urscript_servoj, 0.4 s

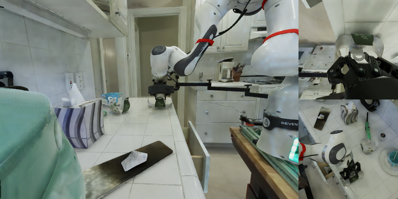R joints -86 21 58 -130 -81 130 120, 458 -361 260, 0 -61 -79, 100 1 -1, 56. Camera 428 550 450, 11 -97 -21, -99 -11 -2
servoj([-1.5067, 0.3743, 1.0205, -2.2719, -1.4211, 2.2754, 2.0909])
rq_move(94)

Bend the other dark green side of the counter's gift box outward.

servoj([-1.6022, 0.4107, 1.0497, -2.2098, -1.1671, 2.3536, 1.8113])
rq_move(147)
